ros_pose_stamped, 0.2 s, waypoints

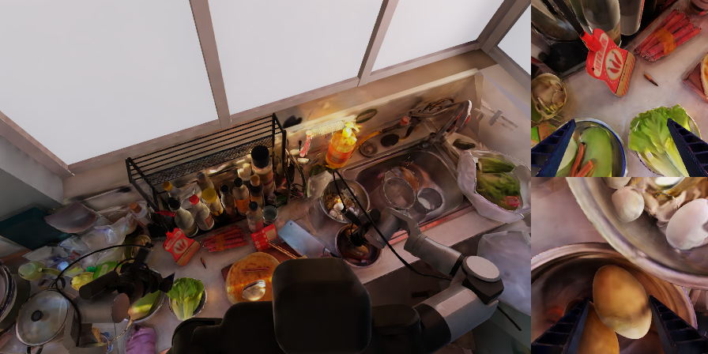R 354 -309 36, 23 10 -97, 61 -79 6, 66. L 237 417 202, 51 -20 -84, -40 -92 -2, 103. Camera 40 55 1202, 46 -1 -89, -5 -100 -2
right_pose: {position: {x: 0.3544, y: -0.3086, z: 0.0357}, orientation: {x: -0.938, y: -0.323, z: -0.125, w: 0.008}}
right_gripper: {position: 0.0658}
left_pose: {position: {x: 0.2372, y: 0.4172, z: 0.2020}, orientation: {x: 0.937, y: -0.199, z: 0.282, w: 0.047}}
left_gripper: {position: 0.1034}

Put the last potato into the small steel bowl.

right_pose: {position: {x: 0.3444, y: -0.3080, z: 0.0657}, orientation: {x: -0.936, y: -0.329, z: -0.124, w: 0.008}}
right_gripper: {position: 0.0649}
